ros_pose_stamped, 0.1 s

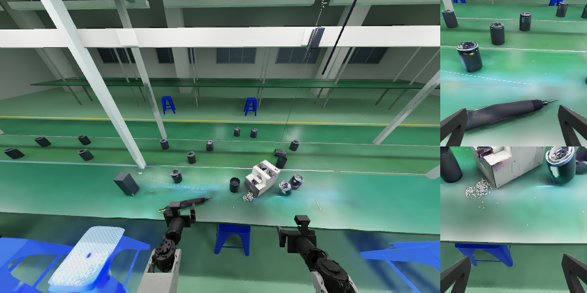R 360 -244 169, 78 -1 -62, -2 -100 -1, 89. L 456 236 185, 95 -1 -32, 0 -100 2, 89. Base. Camera 156 58 789, 79 0 -62, 0 -100 0
right_pose: {position: {x: 0.3597, y: -0.2442, z: 0.1690}, orientation: {x: -0.901, y: 0.012, z: -0.434, w: 0.002}}
right_gripper: {position: 0.0890}
left_pose: {position: {x: 0.4560, y: 0.2365, z: 0.1851}, orientation: {x: 0.811, y: 0.006, z: 0.585, w: 0.010}}
left_gripper: {position: 0.0892}
base: {forward: 0.0000, left: 0.0000, turn_left: 0.000}

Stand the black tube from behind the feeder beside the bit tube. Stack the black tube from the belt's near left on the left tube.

right_pose: {position: {x: 0.3597, y: -0.2442, z: 0.1688}, orientation: {x: -0.901, y: 0.012, z: -0.434, w: 0.002}}
left_pose: {position: {x: 0.4560, y: 0.2365, z: 0.1850}, orientation: {x: 0.811, y: 0.006, z: 0.585, w: 0.010}}
base: {forward: 0.0101, left: 0.0002, turn_left: 0.000}
